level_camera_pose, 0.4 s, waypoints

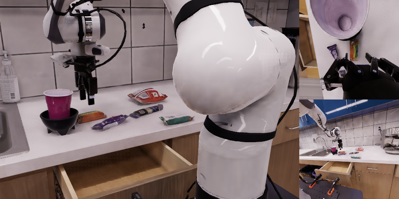R -229 308 990, 0 100 0, -57 0 82, 71. Camera 568, 0 29 96, 100 0 0
R443577498500600500443500582071

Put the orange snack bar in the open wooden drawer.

R444591496500600500444500583072
